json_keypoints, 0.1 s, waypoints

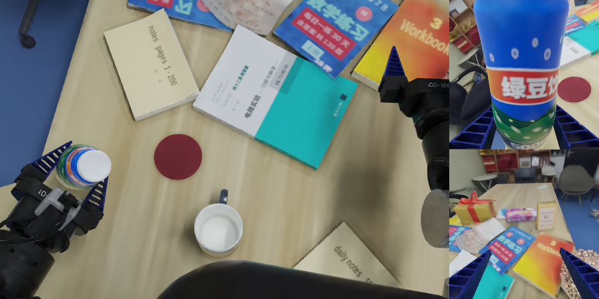R 540 -220 237, 96 15 -26, 14 -99 -3, 103. L 316 267 154, 94 -24 -24, -33 -82 -47, 68. Camera 130 19 883, 31 5 -95, 17 -99 0
{"right": {"points": [424.9, -237.8, 267.6, 530.7, -159.2, 238.6, 548.4, -281.2, 234.9]}, "left": {"points": [203.5, 295.9, 182.8, 301.7, 230.8, 133.3, 330.9, 302.6, 174.5]}}

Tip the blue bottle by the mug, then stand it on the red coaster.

{"left": {"points": [218.5, 260.8, 198.3, 321.5, 212.0, 154.0, 338.4, 239.1, 188.4]}}
